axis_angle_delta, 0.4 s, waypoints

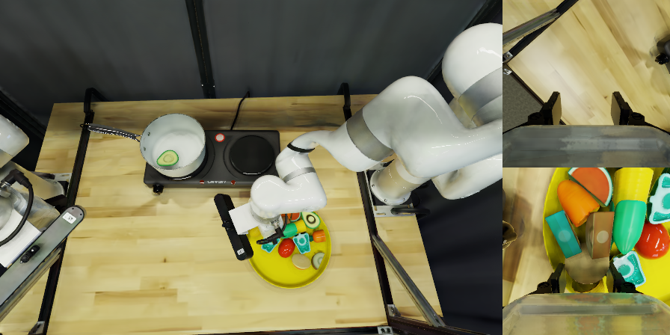R -107 -131 36, 0 0 -100, -94 -35 0, 52. L -171 308 285, 0 0 -100, 80 -60 0, 59. Camera -299 -82 886, 40 -2 -91, -4 -100 1

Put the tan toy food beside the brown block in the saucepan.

right position: 0.0 -0.1 3.5; rotation: 0.53 0.79 0.32 0.4; gripper: 1.1
left position: 0.0 0.0 0.0; rotation: -0.71 0.09 -0.69 0.6; gripper: 6.0
